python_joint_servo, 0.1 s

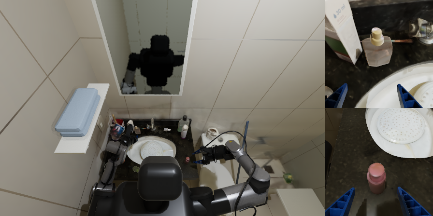R joints -39 -94 58 -87 25 -66 -20, 319 -280 93, 4 79 -62, 100 -5 0, 55. L joints -23 21 -3 -118 -161 -80 -100, 507 188 88, 74 -15 -65, -19 -98 0, 60. Camera -77 -28 1114, 65 -2 -76, -1 -100 1
right.servo_j([-0.679, -1.647, 1.012, -1.516, 0.430, -1.150, -0.355])
right.gripper.move(0.055)
left.servo_j([-0.406, 0.366, -0.058, -2.062, -2.810, -1.395, -1.740])
left.gripper.move(0.060)

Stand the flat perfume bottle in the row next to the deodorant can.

right.servo_j([-0.692, -1.677, 1.010, -1.555, 0.443, -1.129, -0.317])
left.servo_j([-0.437, 0.392, -0.080, -2.031, -2.790, -1.389, -1.765])
